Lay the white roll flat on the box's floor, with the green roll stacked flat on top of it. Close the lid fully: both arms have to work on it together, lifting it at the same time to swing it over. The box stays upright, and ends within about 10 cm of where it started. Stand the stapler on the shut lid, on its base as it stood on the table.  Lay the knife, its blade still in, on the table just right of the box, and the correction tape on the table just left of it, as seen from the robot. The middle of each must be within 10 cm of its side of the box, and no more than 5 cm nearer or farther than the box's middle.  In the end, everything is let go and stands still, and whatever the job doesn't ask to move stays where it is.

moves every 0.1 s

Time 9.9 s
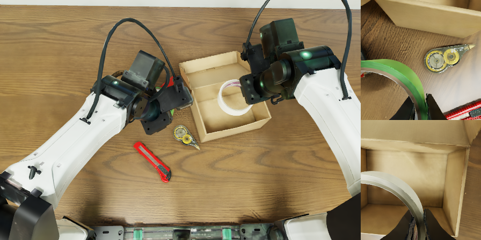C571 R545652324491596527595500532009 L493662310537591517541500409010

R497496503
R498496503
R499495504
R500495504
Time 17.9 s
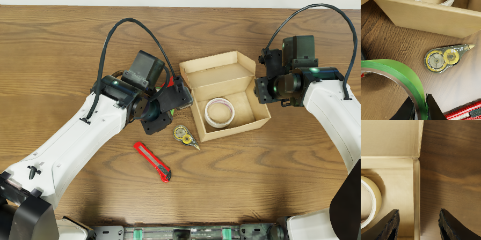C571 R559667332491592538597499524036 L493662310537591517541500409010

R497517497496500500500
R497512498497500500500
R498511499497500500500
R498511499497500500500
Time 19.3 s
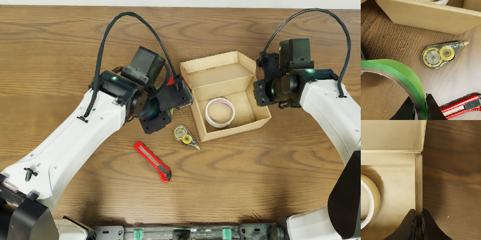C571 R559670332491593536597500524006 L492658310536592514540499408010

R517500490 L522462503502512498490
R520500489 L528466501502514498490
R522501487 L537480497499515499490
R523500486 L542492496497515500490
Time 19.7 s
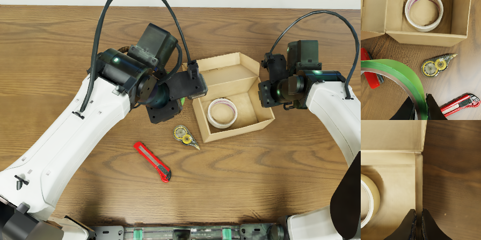C571 R562670331488593535597503525006 L500643310539591514529502404010

R523500486 L546497496497514500490
R523500486499500497495 L547500496497513500490
R524500486499500497495 L548501495497513500490
R524500486500500497495 L548504495497513500490
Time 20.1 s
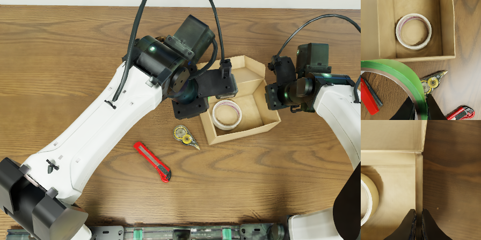C571 R566670329487593536597504525006 L515639310540591509517502401010

R524500486500500496495 L548510495497513500490
R523500486499500496495 L548514495497512501490
R523500487499500496495 L547517494496512501490
R520500488499500496495 L538527494496510501490
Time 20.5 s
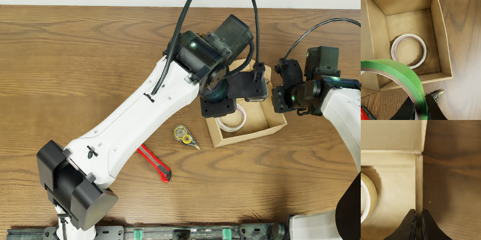C571 R570670327487593536597504525006 L529640309541591504505502400010

R516500489499500496495 L529535495497508501490
R513500491499500496495 L517530497497506501490
R512500491499500496495 L509525495496504502490
R512500491499501497531 L505523495495503503490
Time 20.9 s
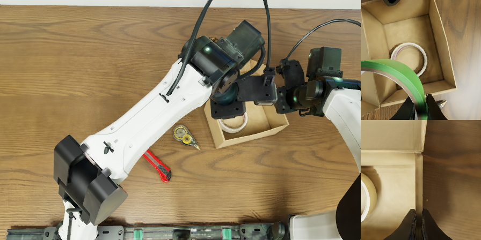C571 R571670326488593535597503525011 L534642309543590504502504400010

R512500491499501497531 L504522495495503503490
R509498495500501497519 L504522495495503503490
R503492503503499498500 L504521495495503502490
R500492504503499500500 L504517495496503502490
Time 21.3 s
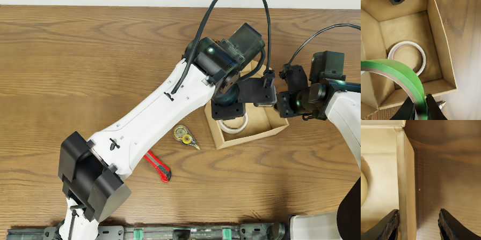C571 R574671324491594533597500524035 L534646309541591501501501400010

R499493504 L502511495498502501490
R499484503 L501506497
R499474503 L500503499
R501462508504499501500
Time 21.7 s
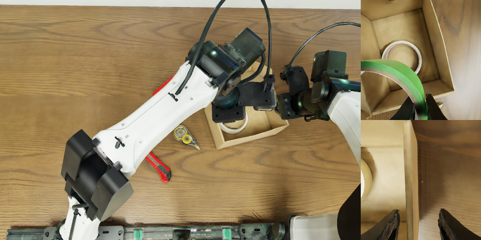C571 R574668321491595530597501525035 L535648308540591499499499400010

R504455514507499502500
R510465515509493507496
R514477516510488512500
R512487517511483515493
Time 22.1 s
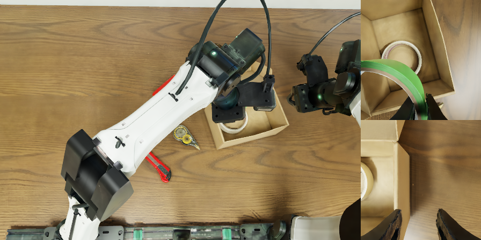C571 R580658324485592537596504528031 L535648308540591499499499400010

R506492519511479517494 L500498500
R498497524510476518492
R494497528511476519495 L500498500
R490496533513476519493 L500498500
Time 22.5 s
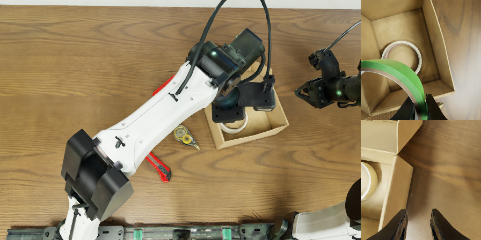C571 R583658329464585538587517546021 L535648308540591499499499400010

R488496533514477520495 L500498500
R487498533514478520493 L500498500
R487500533514478520495
R488503533514479520494
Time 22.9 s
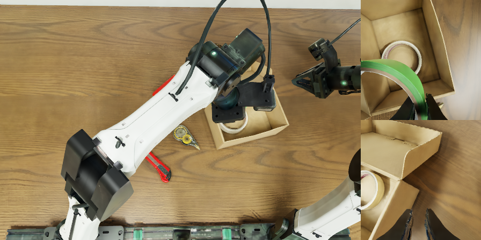C571 R581659338442573535572526565011 L535648308540591499499499400010

R489505533514479520500
R491507530515480520500
R493509528516481519500
R494514525516484516492
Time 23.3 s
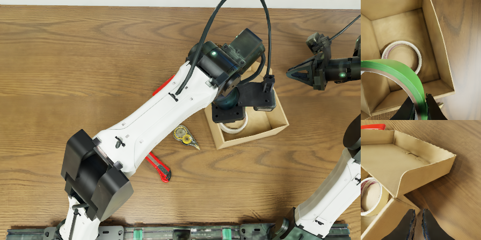C571 R578662345423558526552533579004 L535648308540591499499499400010

R496517523515488513492
R496518519513491510500
R497514515510495508500
R497513511507497506500
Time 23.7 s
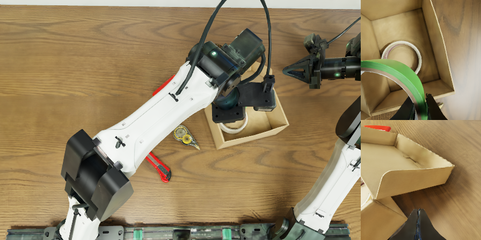C571 R578667349417550523541528587000 L535648308540591499499499400010

R496513509504499505500
R497514507502500505500
R497516507500500505500
R496518506500500505500
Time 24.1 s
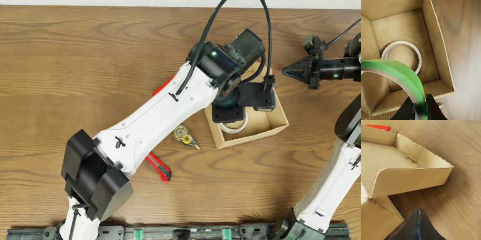C571 R578669349416549523540527587000 L535648308540591499499499400010

R497518507500501504500
R496516506500501504500
R495514503498501505500
R494513502497501505500
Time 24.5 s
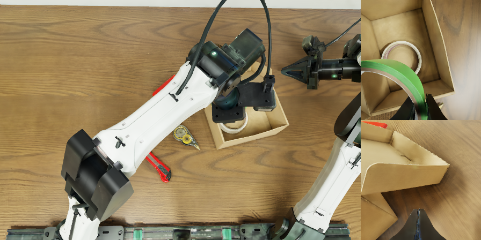C571 R579670350417549525540524588000 L535648308540591499499499400010

R494513501497501506500
R494513501497501506500
R494513501497501506500
R494513501497501505500
R495512501497500504500
R497507500498500503500
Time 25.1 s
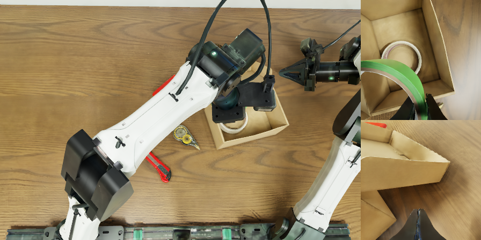C571 R578674350415547524540527587000 L535648308540591499499499400010

R499502501
R500497502
R500496502
R500497501
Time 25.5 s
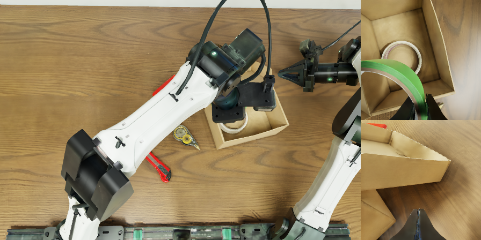C571 R578674351414546524540528587000 L535648308540591499499499400010

R500497501
R500497501
R500497501
R500497501
R500497501
R500497501
R500497501 L509506498
R500498501 L519514495
R500498501 L525526493
L525540491497499502490
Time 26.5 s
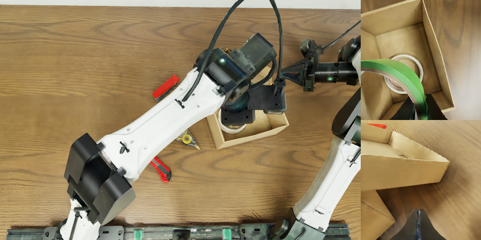C571 R578674351415546525540528587000 L542647306545589503497505400010

L517548493495498505490
L507563495493497507490
L501571497493497508490
L496562497493498508490
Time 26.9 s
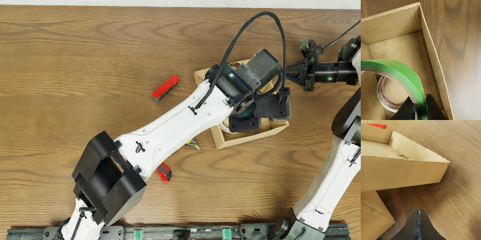C571 R578674351415546524540528587000 L547657306546589503498504400010

L494561501494499508490
L496561506495499506490
L494560507495499506490
L490560504494499507490
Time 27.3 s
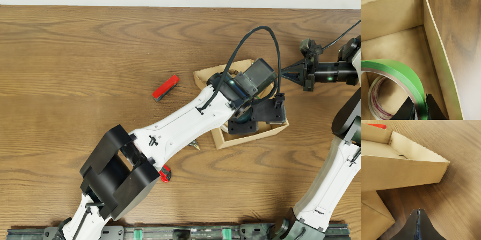C571 R578674351415546525540528587000 L548667307546589503499504400010

L490548501494500507490
L490537501495500506490
L490531501495500506490
L491530501496500505490
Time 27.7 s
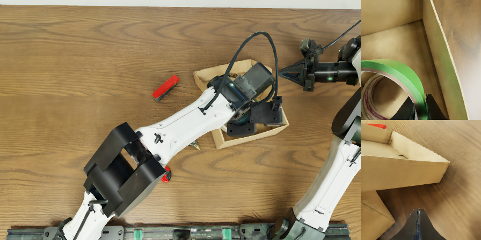C571 R578674351415546525540528587000 L548670307545589502499503400010

L491529501496500505490
L491530501496500505490
L491526500496500505514
L494517500497500503514
